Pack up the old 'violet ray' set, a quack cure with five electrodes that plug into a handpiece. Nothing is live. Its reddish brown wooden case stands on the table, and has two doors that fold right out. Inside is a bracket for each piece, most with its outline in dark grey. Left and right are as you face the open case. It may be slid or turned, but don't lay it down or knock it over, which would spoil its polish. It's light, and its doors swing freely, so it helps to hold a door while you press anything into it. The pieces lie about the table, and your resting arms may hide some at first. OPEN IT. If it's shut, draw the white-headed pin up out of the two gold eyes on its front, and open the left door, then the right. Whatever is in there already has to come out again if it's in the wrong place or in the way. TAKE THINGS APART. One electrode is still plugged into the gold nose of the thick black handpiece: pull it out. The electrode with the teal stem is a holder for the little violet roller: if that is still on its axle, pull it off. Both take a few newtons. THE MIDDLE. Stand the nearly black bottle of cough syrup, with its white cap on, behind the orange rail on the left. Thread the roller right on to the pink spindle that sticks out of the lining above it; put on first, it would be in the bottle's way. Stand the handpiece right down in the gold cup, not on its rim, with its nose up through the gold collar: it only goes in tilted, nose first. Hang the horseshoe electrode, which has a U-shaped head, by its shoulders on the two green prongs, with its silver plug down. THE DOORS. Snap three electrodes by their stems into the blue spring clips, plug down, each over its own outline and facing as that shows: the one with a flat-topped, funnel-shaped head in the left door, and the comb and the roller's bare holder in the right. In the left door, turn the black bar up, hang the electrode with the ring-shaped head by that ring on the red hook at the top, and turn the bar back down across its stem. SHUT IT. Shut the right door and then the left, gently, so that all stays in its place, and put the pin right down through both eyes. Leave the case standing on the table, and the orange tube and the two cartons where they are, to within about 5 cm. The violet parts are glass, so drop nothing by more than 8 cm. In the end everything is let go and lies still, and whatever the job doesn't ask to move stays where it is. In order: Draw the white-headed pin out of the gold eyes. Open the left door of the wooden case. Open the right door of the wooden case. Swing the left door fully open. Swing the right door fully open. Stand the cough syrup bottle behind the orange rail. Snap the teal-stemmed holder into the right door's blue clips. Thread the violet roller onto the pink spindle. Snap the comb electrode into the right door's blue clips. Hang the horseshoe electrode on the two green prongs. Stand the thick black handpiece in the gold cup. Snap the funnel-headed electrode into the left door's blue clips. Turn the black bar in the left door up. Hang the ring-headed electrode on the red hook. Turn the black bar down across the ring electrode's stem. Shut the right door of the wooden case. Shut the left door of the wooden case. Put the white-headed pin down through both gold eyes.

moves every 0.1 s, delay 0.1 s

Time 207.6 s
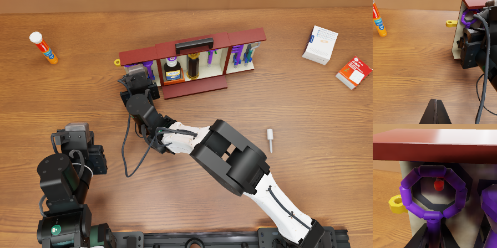C571 R458708363471514595596499530020 L438685306499549587600498503000

R498500498
R498500498
R498500498
R498500498
R499500498
R499500498
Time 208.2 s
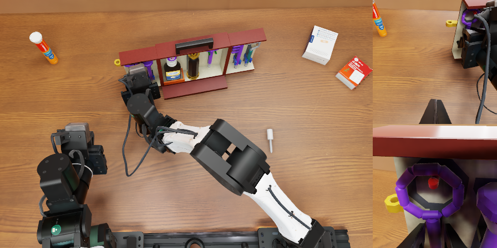C571 R458708363471513595596499530020 L438685306499549587600498503000

hold
hold
hold
hold
